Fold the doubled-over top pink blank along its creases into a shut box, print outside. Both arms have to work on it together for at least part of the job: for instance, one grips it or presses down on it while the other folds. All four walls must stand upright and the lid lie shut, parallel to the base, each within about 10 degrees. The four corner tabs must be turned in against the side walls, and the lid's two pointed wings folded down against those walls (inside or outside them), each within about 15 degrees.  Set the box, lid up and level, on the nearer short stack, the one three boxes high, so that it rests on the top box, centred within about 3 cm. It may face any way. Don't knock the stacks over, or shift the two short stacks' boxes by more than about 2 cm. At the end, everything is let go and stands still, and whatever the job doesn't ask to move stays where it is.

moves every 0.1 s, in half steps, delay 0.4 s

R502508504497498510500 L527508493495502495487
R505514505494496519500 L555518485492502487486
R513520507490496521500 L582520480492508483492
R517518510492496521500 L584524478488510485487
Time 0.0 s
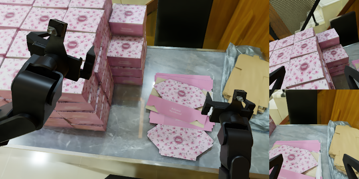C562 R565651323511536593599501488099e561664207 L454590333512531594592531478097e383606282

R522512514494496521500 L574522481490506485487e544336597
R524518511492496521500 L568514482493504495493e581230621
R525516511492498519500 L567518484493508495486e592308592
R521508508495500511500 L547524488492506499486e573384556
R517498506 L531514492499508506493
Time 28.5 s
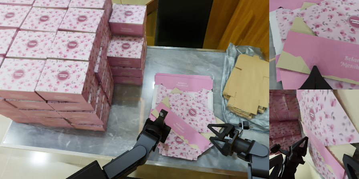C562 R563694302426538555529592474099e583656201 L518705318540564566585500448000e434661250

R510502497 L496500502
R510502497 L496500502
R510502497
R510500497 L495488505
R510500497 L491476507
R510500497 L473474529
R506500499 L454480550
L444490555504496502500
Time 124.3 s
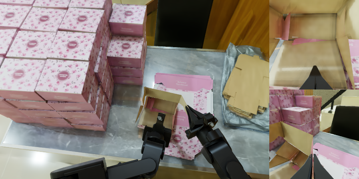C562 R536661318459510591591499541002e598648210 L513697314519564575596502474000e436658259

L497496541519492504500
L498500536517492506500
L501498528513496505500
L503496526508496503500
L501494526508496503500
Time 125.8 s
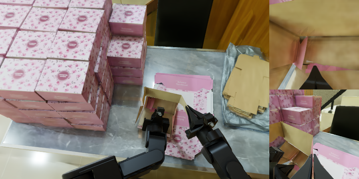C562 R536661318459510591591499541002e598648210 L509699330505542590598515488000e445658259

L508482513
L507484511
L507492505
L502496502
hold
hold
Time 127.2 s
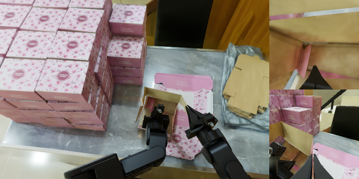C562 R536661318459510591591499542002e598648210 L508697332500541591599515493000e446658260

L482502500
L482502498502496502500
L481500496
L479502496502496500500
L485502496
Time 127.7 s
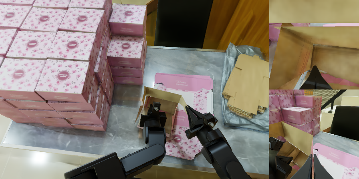C562 R536661318459510591591499542002e598648210 L504695334495540592599515499000e446658260

L481504496e484498502
L479506492e478498505
L483506496
L486502500
L492500497
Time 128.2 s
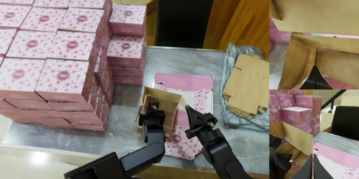C562 R536661318459510591591499542002e598648210 L502694334492538592599514503000e445658260

L492500497
L492502499
L492502499
L492504497
L494502499
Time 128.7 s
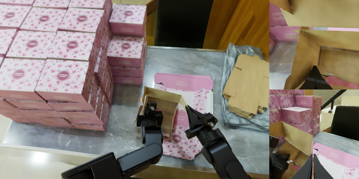C562 R536661318459510591591499542002e598648210 L500694334492537592599514502000e443658260

L498502498
hold
hold
hold
hold
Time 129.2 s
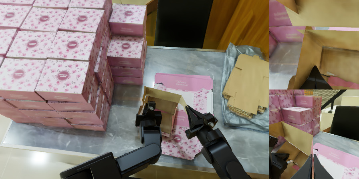C562 R536661318459510591591499542002e598648210 L499694334492537593599515502000e443658260

L509504495498506500500
L521504489496510500500
L536504482494516499500
L549500476493522495500
L546496466491522493500
L537496459487520491500
L528494448485520490500
L523490439483518490500
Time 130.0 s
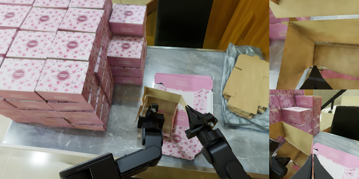C562 R536661318459510591591499542002e598648210 L506695331502542591599513491000e441657261

L515490426485514490500
L515492424487512491500
L513496438489510495500
L506496453496508497500
L499498462498506498500
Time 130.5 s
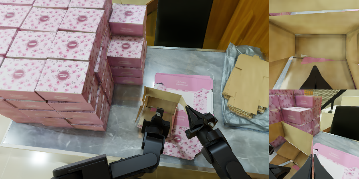C562 R536661318459510591591499542002e598648210 L512693319519552583597504475000e436657260

L497504458496506498500
L500504466496506500500
L501500474
L502500480
L500504480498502498500
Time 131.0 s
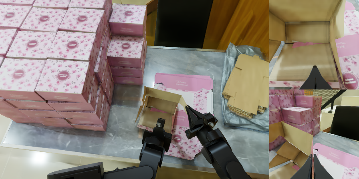C562 R536661318459510591591499542002e598648210 L514693308526557578595499468000e432658257

L499506478498504500500
L497506478
L499506476498504500500
L500504482
L497504490
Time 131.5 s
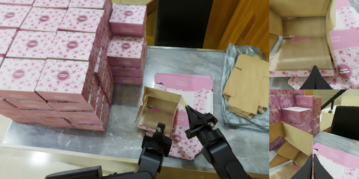C562 R536661318459510591591499542002e598648210 L514693304528558577594499466000e431659256

L497504494
L499504494
L499504494
L499504494
L499504494
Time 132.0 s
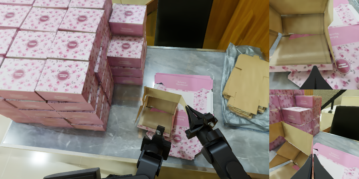C562 R536661318459510591591499542002e598648210 L514693302529558576594499465000e430659255

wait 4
L502510496504502500500
L501522490508504497500
L496540486506504499500
L491552491504502502500
L492548503504502502500
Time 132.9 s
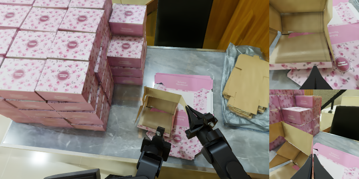C562 R536661318459510591591499542002e598648210 L514693301531556577593498464000e430659253

L495544511
L500534520502500502500
L503526526
L503516528
L512504533
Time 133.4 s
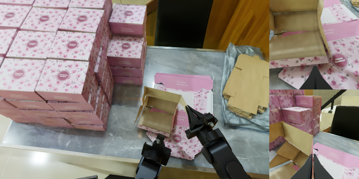C562 R536661318459510591591499542002e598648210 L515700299536550579591499459000e429660249

L516490534
L515480539
L510472537506498497500
L512466533508498497500
L511460529509498495500
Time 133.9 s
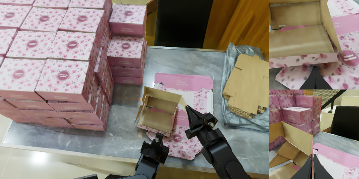C562 R536661318459510591591499542002e598648210 L515705303535551579591500459000e430660249

L515452526511500493500
L515448526513500492500
L513450529517500492500
L512452531515500492500
L510456529511500495500
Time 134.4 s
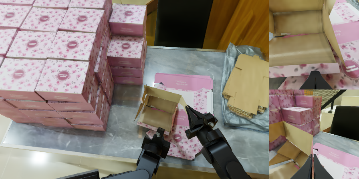C562 R536661318459510591591499541002e598648210 L516701306536548580591500459000e430660252

L510456533513498492500
L512458533513498492500
L509470527509500495500
L511470527507500495500
L509472525506498497500
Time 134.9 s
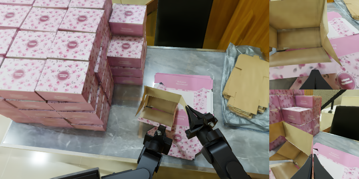C562 R536661318459510591591499541002e598648210 L518692310538538584591500459000e430659253

L509474523
L512478519
L512480515
L512482513
L512482513
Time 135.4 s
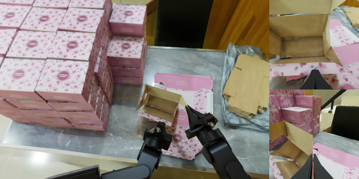C562 R536661318459510591591499541002e598648210 L518690313538535586592500460000e431659254

L512482513
L512482513
L507486509
L503494506
hold
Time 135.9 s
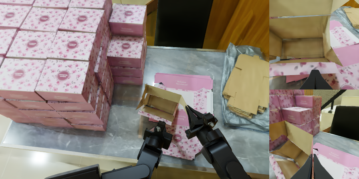C562 R536661318459510591591499541002e598648210 L518689314538534586592500460000e431659255

hold
hold
hold
hold
hold
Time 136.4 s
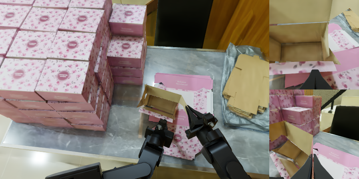C562 R536661318459510591591499541002e598648210 L519687315538533586592500460000e432658256

L502496504
L505494507
L507492509
L507492509
L507494507
L505496507
L503498506
L501500506
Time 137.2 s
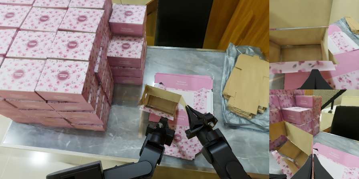C562 R536661318459510591591499541002e598648210 L520686316538533586591499460000e433658257

hold
hold
hold
hold
hold
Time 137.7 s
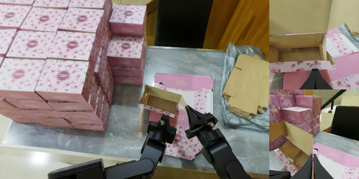C562 R536661318459510591591499541002e598648210 L522684318539532586591499459000e433658259

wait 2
R500494500 L488504483502500500500
R498488500 L478506466504502500500
R496474502 L468504451510492497500
R497464504 L458508438510480497500
R491448505504498502499 L469512439505474495500
R487432512506496501499 L478500454507470495500
R478420521506494501499 L489488471513470494500
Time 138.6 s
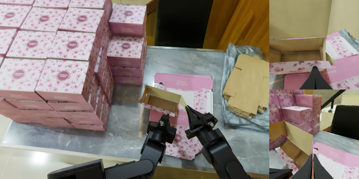C562 R536661317459512590591499542002e598648211 L517682315534525591594501465000e434659254

R471418524506494501499 L483494478514470496500
R461420525506492503499 L466502482514470500500
R450424522507490505499 L466502486514472500500
R446430523506490503499 L472504487510478501500
R446434523504490503499 L478506488508482501500
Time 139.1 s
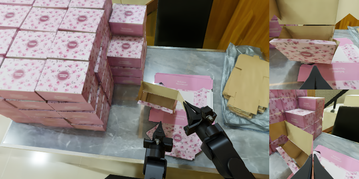C562 R532650321456514589590498544002e597648216 L511678309509511599600499491000e440663241

R445438525504490503499 L482506488504486502500
R445440527504490503499 L486512488500490500500
R445448527504490503499 L494510487
R449458526502490504499 L495516489
R464474520502494502499 L499514488
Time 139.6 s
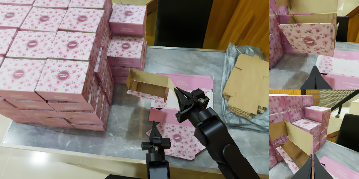C562 R522638327451512586587498550002e593649227 L505676308493499600600499507000e445665235

R474484519500496500499e477504529 L499514488
R476490519500496500499 L499512488
R479482523 L498512486
R488484518502498502499 L499510490
R491488513 L500504496
